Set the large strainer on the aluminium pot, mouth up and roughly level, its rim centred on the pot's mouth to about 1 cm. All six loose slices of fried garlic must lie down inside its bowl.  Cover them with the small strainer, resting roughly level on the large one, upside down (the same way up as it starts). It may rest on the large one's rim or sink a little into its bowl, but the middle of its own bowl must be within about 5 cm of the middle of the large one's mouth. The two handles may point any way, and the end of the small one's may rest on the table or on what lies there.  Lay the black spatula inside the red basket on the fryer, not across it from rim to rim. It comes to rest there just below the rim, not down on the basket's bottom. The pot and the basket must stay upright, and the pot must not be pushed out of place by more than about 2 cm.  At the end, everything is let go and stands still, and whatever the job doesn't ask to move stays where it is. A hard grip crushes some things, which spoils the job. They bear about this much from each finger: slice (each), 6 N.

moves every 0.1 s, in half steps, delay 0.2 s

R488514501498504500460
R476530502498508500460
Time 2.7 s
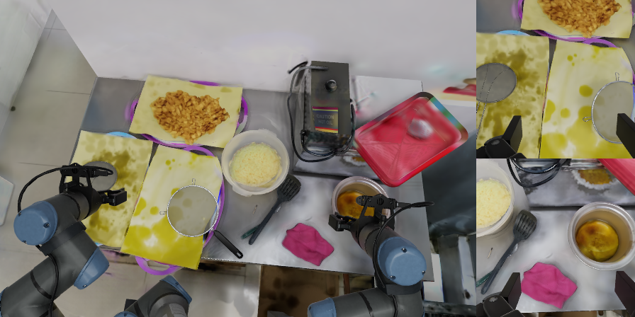C568 R579724299505589545599500490088 L408723317505588548600499492087

R446566505496516502460
R426590507494522503460
R406614509492528503469
R402620510492530503481
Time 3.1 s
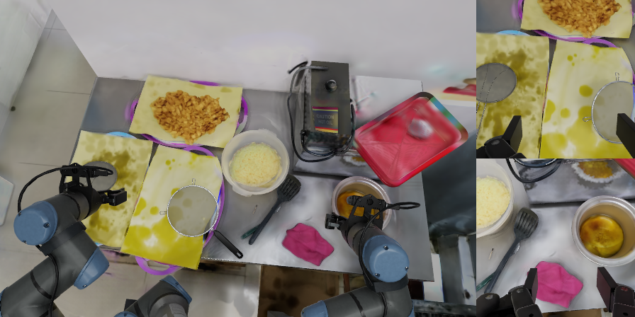C568 R573731299507590543599500483053 L408723317505588548600499492087

R400626510492530503493
R399624512492530505500
R399624512490530503500
R399624510490532503500
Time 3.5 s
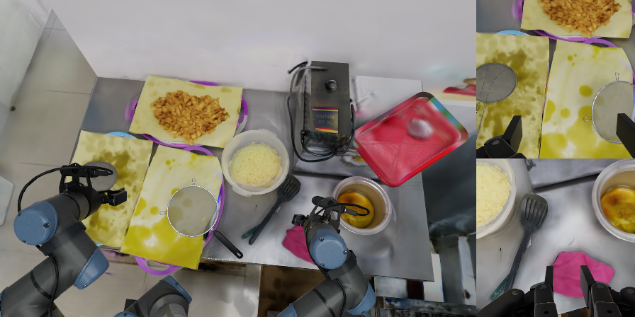C568 R555753301513592537594501465028 L408723317505588548600499492087

R407630513492528503500
R413634517492526503500
R434636525494520503500
R449634529494516503500
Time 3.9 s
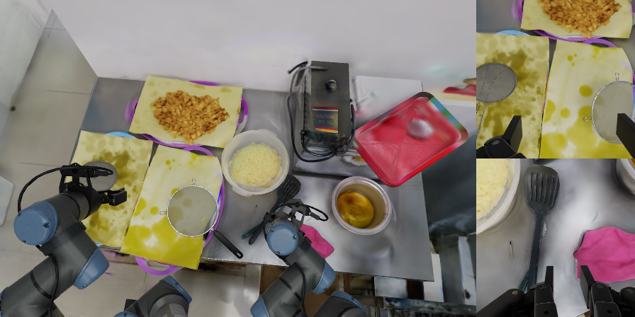C568 R537776303517594529586501448028 L408723317505588548600499492087

R473630535498510502500
R486624540498506500500
R499594532
R500568524
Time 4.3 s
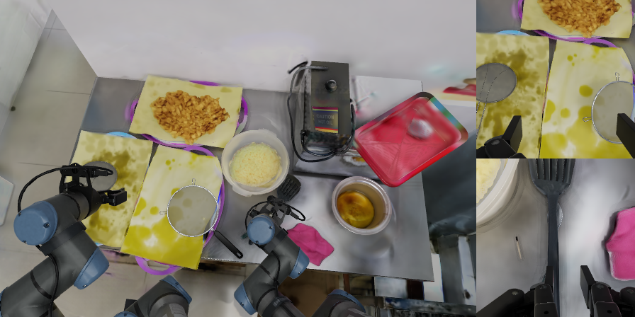C568 R529799309518595525581501441028 L408723317505588548600499492087

R501532510
R500516504
hold
hold
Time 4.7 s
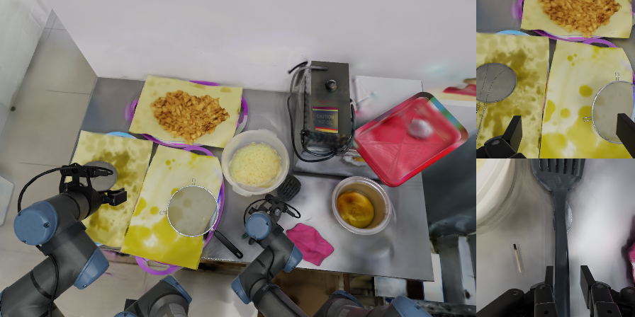C568 R528811313518595525580500440028 L408723317505588548600499492087

R500510500
R500518500
R498536502
R496546502
R496550502
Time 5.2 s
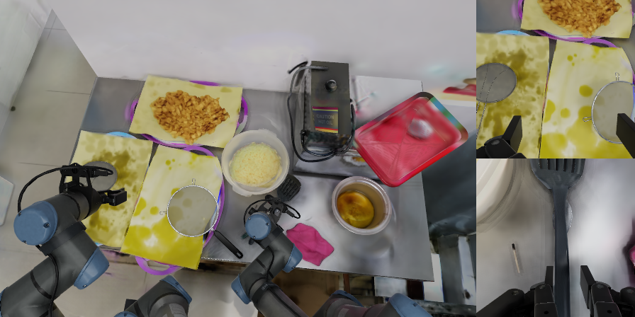C568 R528813313518595525580500440028 L408723317505588548600499492087

R500542502
R502532504
R502526504
R502516504
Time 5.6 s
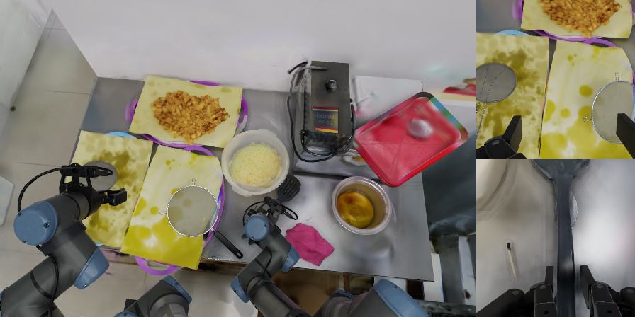C568 R528821313518595525580500440028 L408723317505588548600499492087

R500508502
hold
hold
hold
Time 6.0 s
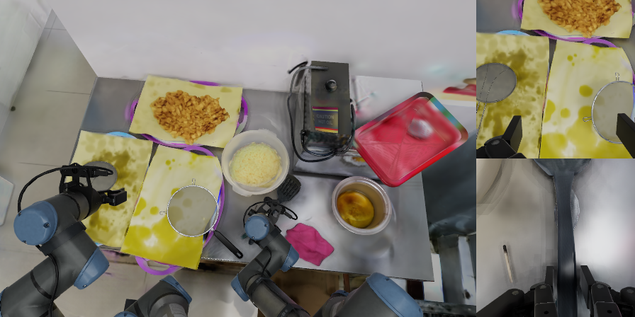C568 R528823314519595525580500440028 L408723317505588548600499492087

R500500500500500500473
R500498500500500500473
R500498500500500500473
R500500500500500500482
R500500500500500500482
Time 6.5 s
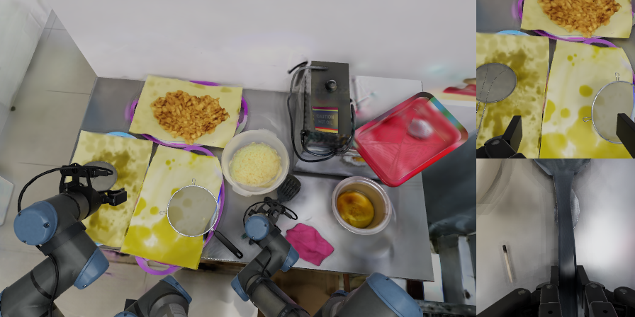C568 R528824314519595525580500440019 L408723317505588548600499492087

R498500500500500500482
R500484496
R497466492500502500490
R521444470500516500490
R543434449500530500490
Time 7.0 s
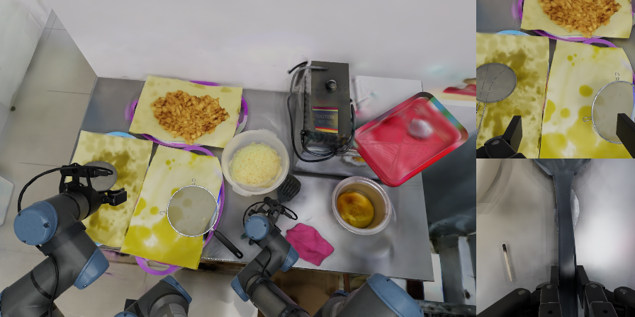C568 R528822313519595524580500440019 L408723317505588548600499492087

R566408433500540500490
R569390431502542500490
R552360457502530500490
R530346483502516502490
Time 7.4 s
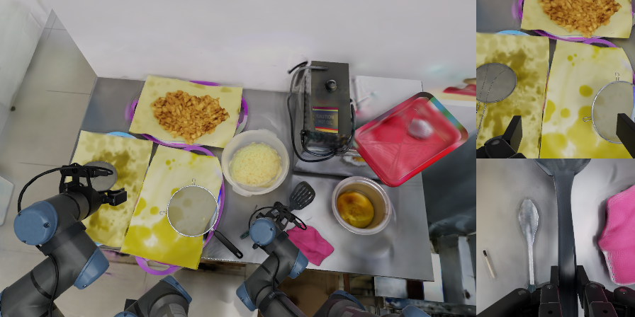C568 R538806303524595520566499425019 L408723317505588548600499492087

R511334507
R509338507
R507336509
R507334507
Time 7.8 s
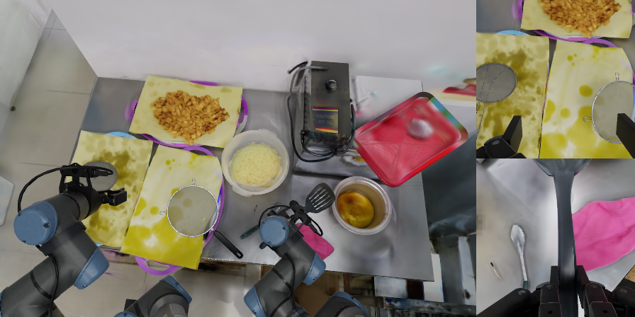C568 R542781301525595519560500420019 L408723317505588548600499492087

R509336509
R511338511
R543356528498496500490
R573378543496492500490
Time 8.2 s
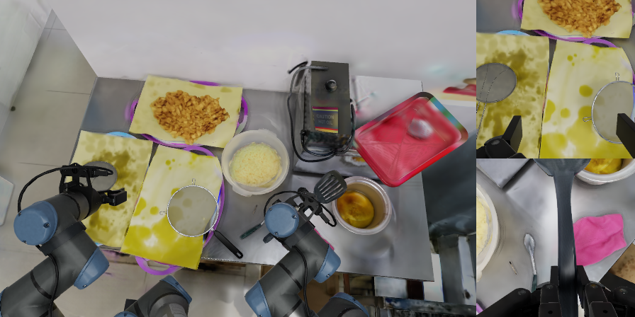C568 R543751303524595519560501420019 L408723317505588548600499492087

R615434563496488502490
R632474569496486502490
R646510576496484504490
R644514576496484504490
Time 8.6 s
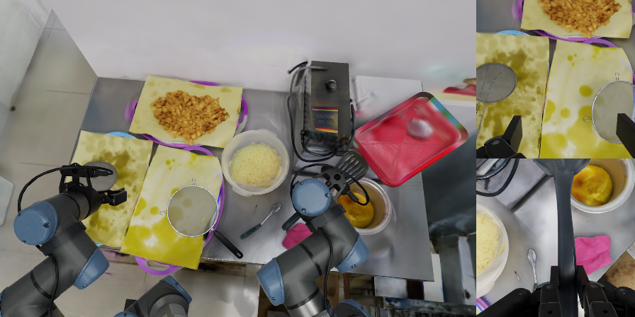C568 R557732311523596519564500423019 L408723317505588548600499492087

R646518576496484504490
R646516576496484502490
R644516576496484502490
R644516576496484504490
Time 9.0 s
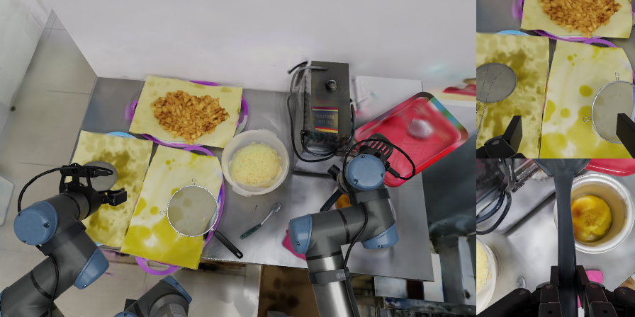C568 R584735325518597519572500430019 L408723317505588548600499492087

R644518576496484504490
R646516576496484504490
R638516573496486502490
R632514569496486502490
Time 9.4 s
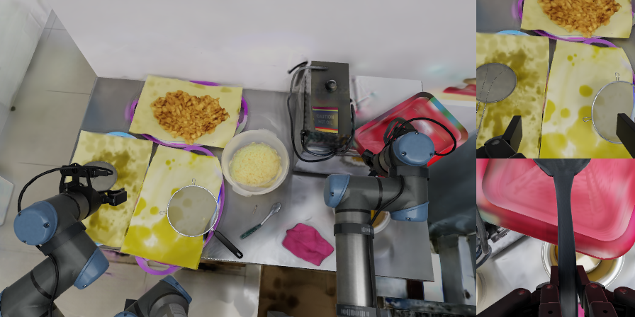C568 R610737338514597518578500438019 L408723317505588548600499492087

R598514553496490502490
R572512537496492502490
R532506515
R515502507
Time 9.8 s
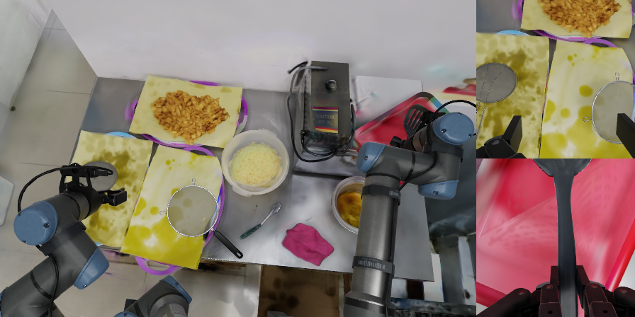C568 R632740350511598517583500444019 L408723317505588548600499492087

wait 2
R505506506
R509510509
R518520520
R525526526
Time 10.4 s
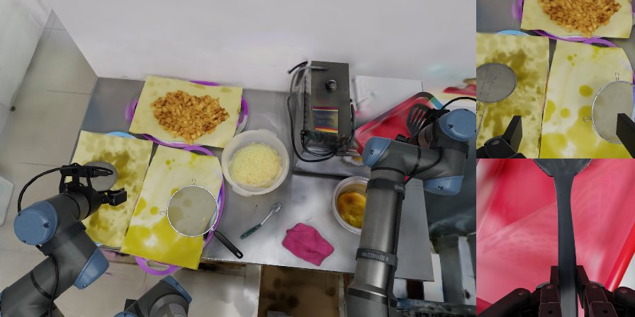C568 R634740352511598516584500445019 L408723317505588548600499492087

R527532529500502500490
R525530528
R518528522504502498490
R512526517506500497490
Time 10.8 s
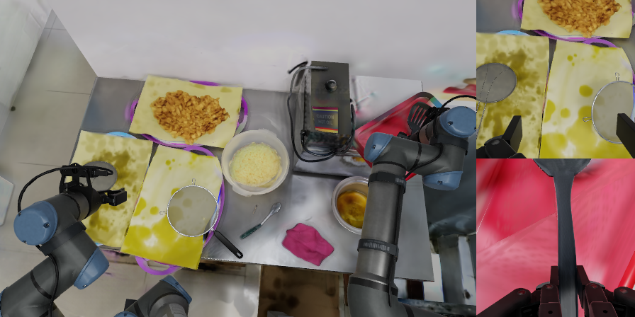C568 R638746357511598516583500445019 L408723317505588548600499492087

R507524509506498495490
R505518508506498495490
R504512504
R500504502
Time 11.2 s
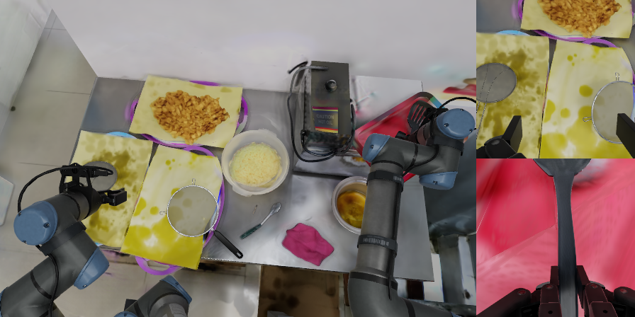C568 R640750359513597519583500445019 L408723317505588548600499492087

hold
hold
R500498500500500500514 L505512512498498500460
R500498500500500500508 L512524523496494498460
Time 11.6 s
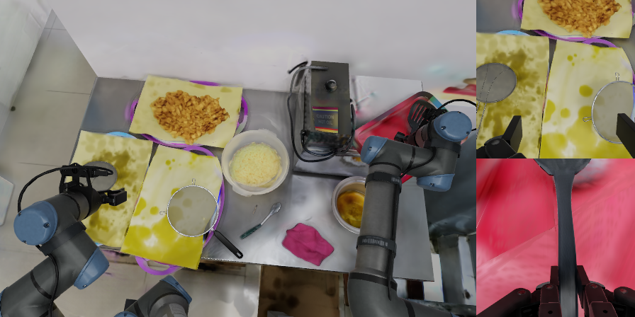C568 R640751359514597520584500445019 L408723317505588548600499492087

R500498500500500500508 L525554552492488497460
L533574573487484495460
R500478498 L546596594483482494468
R498458498 L546602598481480494478
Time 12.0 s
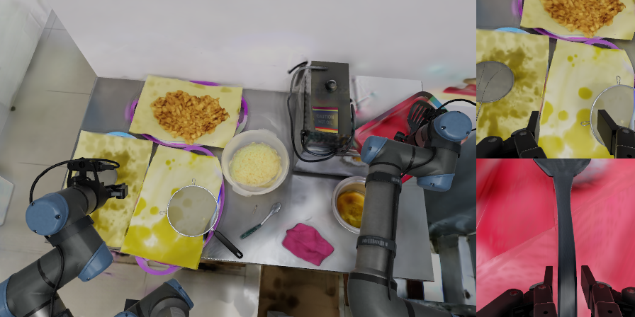C568 R640751359514597520584500445028 L410728322503589546600498497052

R503430474502502502500 L550608601481478494487
R507420451504504504500 L548606602481478494500
R520432400511508507500 L551602603483478494500
R529454366515510509500 L549602604483478494500
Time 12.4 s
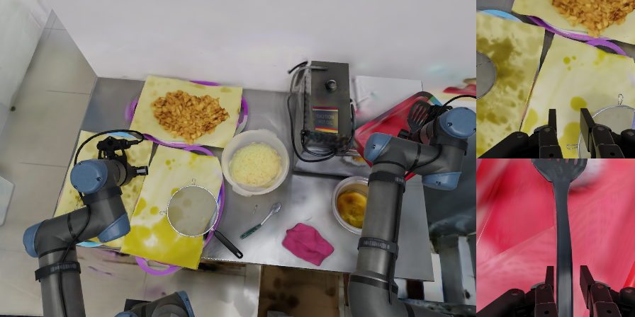C568 R641741355513597521583501444027 L420749342502594534599494512025

R536474338519510508500 L549604604483478494500
R536474340519510508500 L549604604483478494500
R535476346519510508500 L551604603483478494500
R535474352517512508500 L551604603481478494500
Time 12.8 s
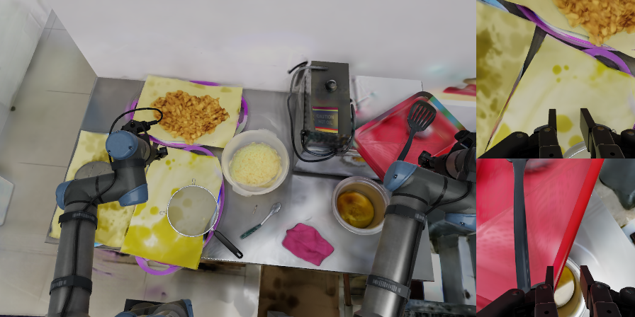C568 R646734333510595529580510440027 L428765359502597525597492525025

R525482387513508507500 L548606602483480496500
R518488420509506505500 L546608598483480496500
R507496465 L545614592487484495500
R505500485 L543618590489486495500
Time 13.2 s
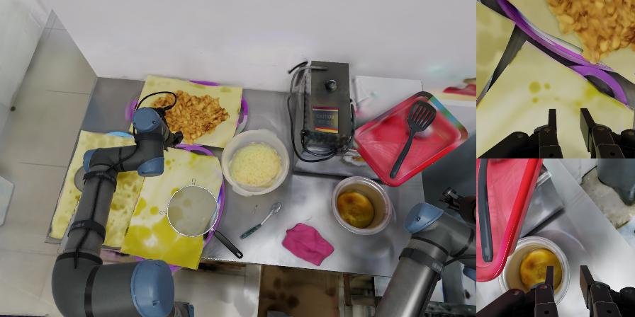C568 R651729309508592538575519437027 L437784377502599515592492538025

L540618578494492497500
L535616571494494499500
L523586550
L516562535
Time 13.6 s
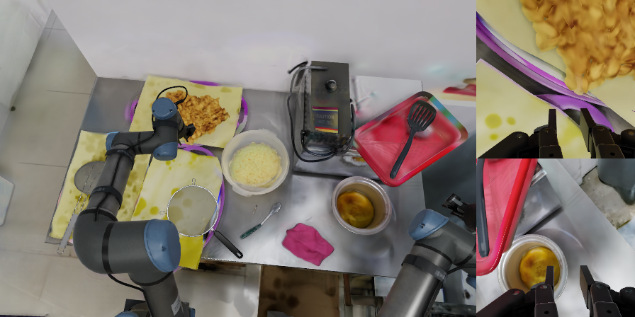C568 R652729306507592539575521437027 L444805392504600509589492546025

L506528516
L505514506
hold
hold
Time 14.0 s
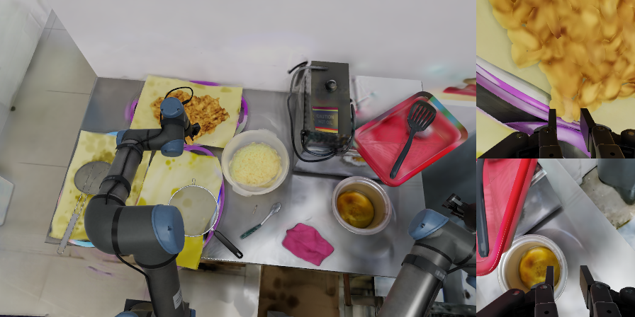C568 R652729306507592539575521437027 L447815398504600508588493546025

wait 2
L500512502
L500522504
L500530504
L500532504
L500520502
L500512500
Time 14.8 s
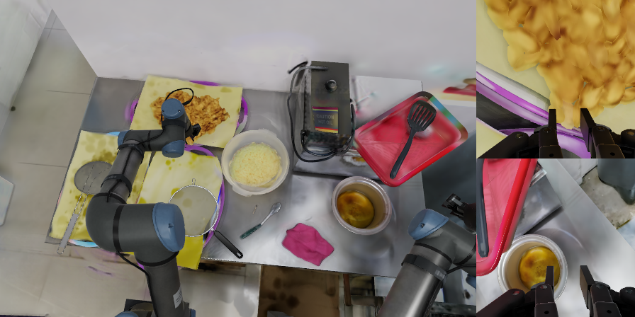C568 R652729306507592539575521437027 L447819399504600508588493546025

hold
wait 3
L500500500500500500494
L500500500500500500494
L500500500500500500494
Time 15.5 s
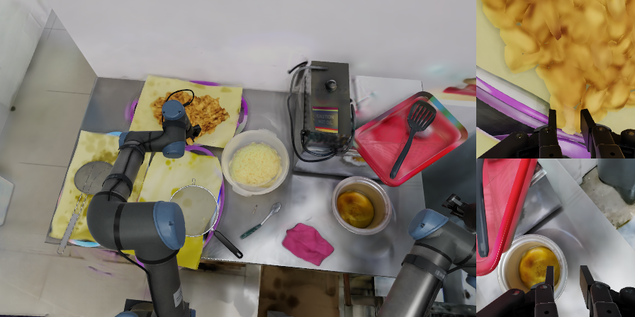C568 R652729306507592539575521437027 L447821399504600508588493546025

hold
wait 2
L500480498
L500460496
L506428459
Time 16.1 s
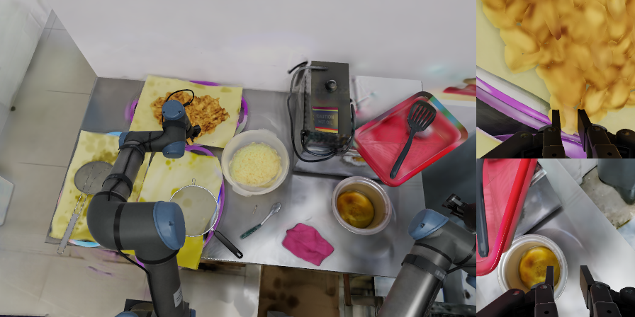C568 R652729306507592539575521437027 L447820399504600508588493546019

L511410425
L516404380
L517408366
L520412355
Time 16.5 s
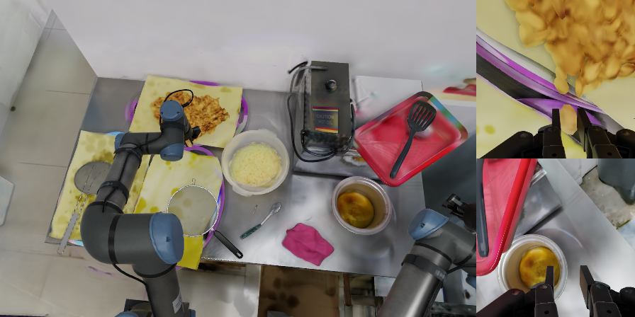C568 R652729306507592539575521437027 L449807387504600508588493546019

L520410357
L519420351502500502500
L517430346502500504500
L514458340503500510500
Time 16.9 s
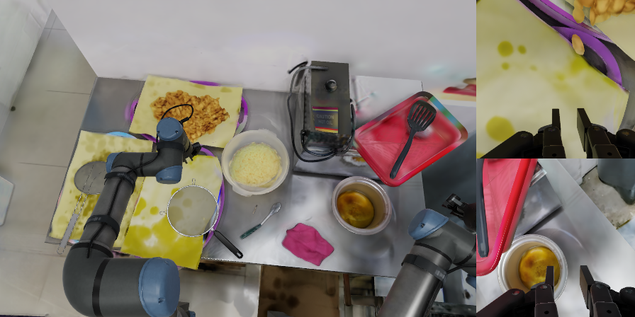C568 R652729306507592539575521437027 L452793364504600508588493546019

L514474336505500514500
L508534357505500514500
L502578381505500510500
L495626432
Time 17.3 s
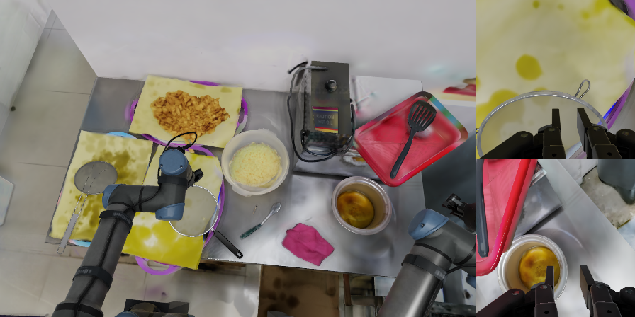C568 R652729306507592539575521437027 L454787335498599510589497546019

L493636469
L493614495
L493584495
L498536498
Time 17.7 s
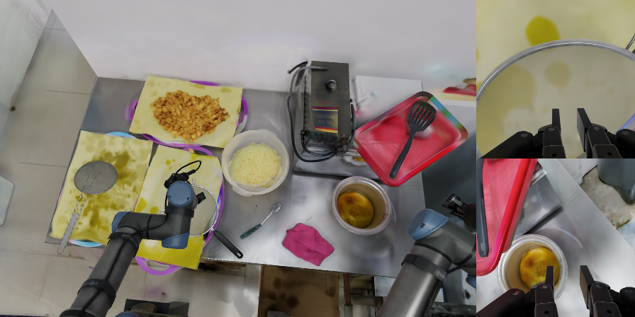C568 R652729306507592539575521437027 L454807323494599512589500546019

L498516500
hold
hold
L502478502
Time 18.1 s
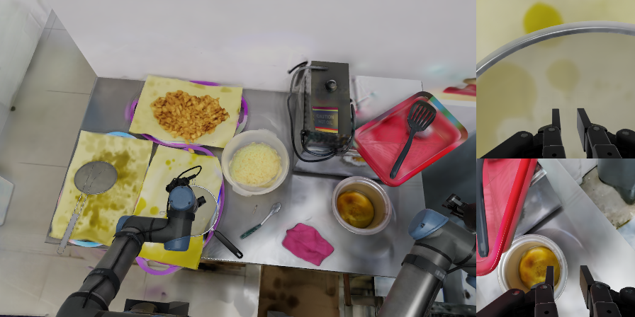C568 R652729306507592539575521437027 L453815323494599511589500546019

L504458502
L508410501
L512376501
L510362535500492498507
L507374570496486498507
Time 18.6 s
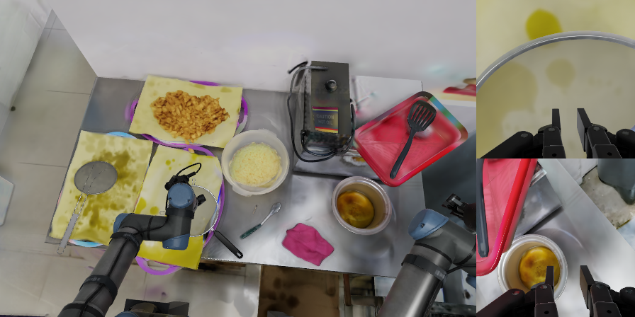C568 R652729306507592539575521437027 L454805323495599511589500546019

L498434621493478495507
L492482645491476495500
L484536660491474493500
L483546656491476495500
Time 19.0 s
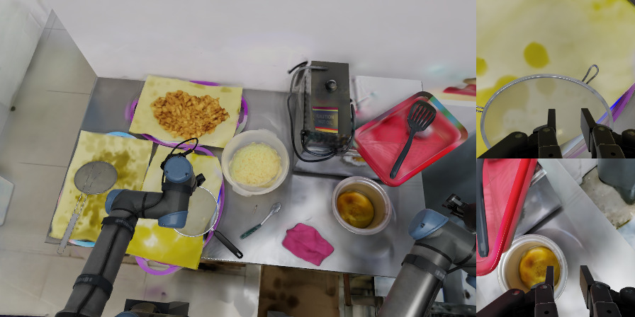C568 R652729306507592539575521437027 L455787337496600508584499554026

L483568648493480495500
L484576644494484497500
L483582636496486496500
L485578630496488496500
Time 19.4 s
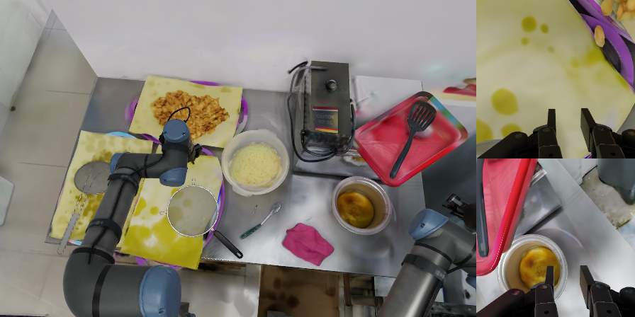C568 R652729306507592539575521437027 L452796365498600503576499566026

L487560596496490498500
L493542569498494498500
L497520530
L497510514
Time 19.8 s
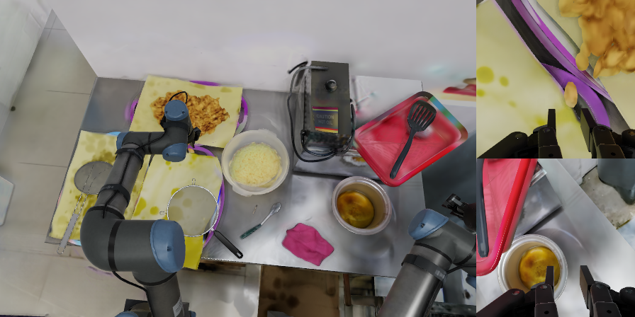C568 R652729306507592539575521437027 L450809387500600500570500571026

hold
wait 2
L500504500496500502500
L500510500495502507500
L502522498489504513500
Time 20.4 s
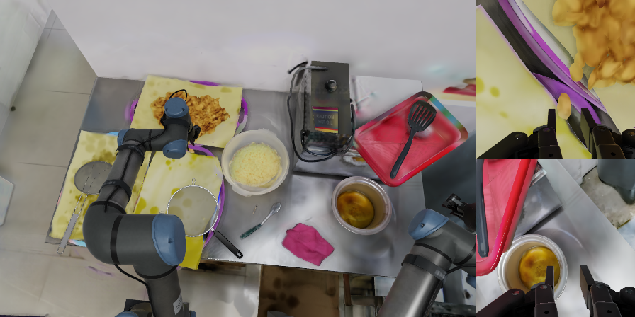C568 R652729306507592539575521437027 L449810389500600500570500571026

L504528496485508516500
L502534496485506516500
L500534496487506511500
L500530496493504507500
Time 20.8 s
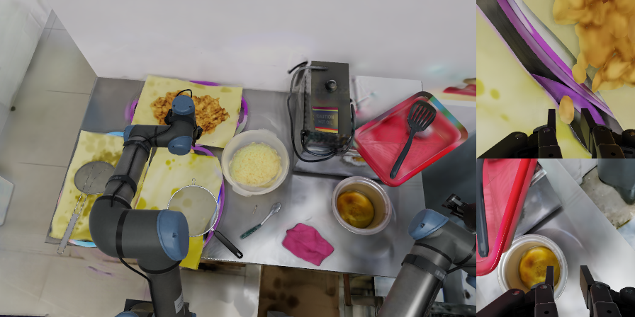C568 R652729306507592539575521437027 L449814388493600493572510569026

L500524498
L500514498
L500510498
hold
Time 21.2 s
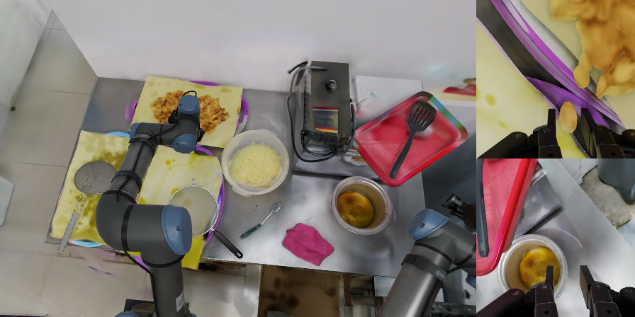C568 R652729306507592539575521437027 L449819388489599489573516567026

hold
hold
hold
hold
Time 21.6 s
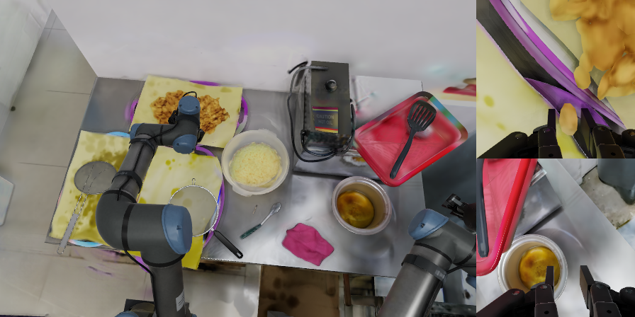C568 R652729306507592539575521437027 L449819388488599489573516567026

hold
hold
L500502500
hold
hold
hold
hold
L500502500
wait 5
L500502498498500502500
hold
L500500498496498504500
L500500498494498505500
L500502500494500505500
hold
hold
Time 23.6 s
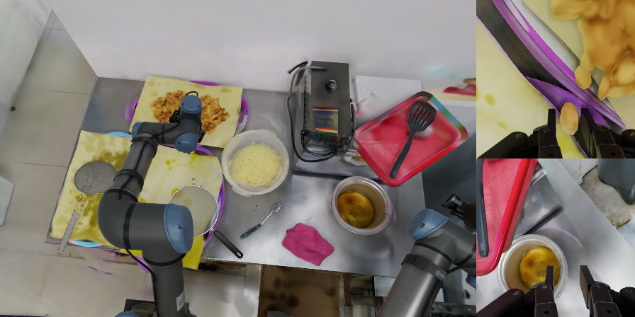C568 R652729306507592539575521437027 L449819388486598487572519567026

hold
hold
L500500498500500500492
L500500498500500500492
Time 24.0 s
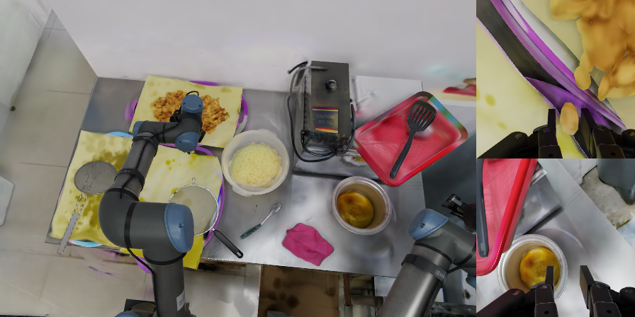C568 R652729306507592539575521437027 L449820388485598486572520566026

L500500498500500500492
hold
hold
hold
